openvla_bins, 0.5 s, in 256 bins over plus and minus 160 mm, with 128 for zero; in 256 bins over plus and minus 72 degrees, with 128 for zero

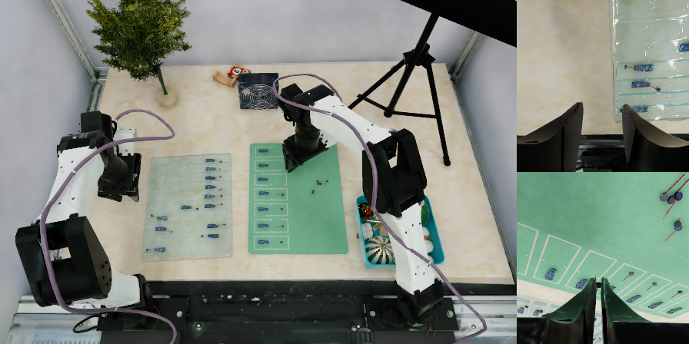R 89 -15 1040, 3 47 88, 48 77 -43, 5. L -314 55 948, 3 26 97, 100 -1 -3, 40. Camera 959, -2 -49 -87

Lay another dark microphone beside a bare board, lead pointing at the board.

117 138 140 127 134 137 0 128 128 128 128 128 128 116
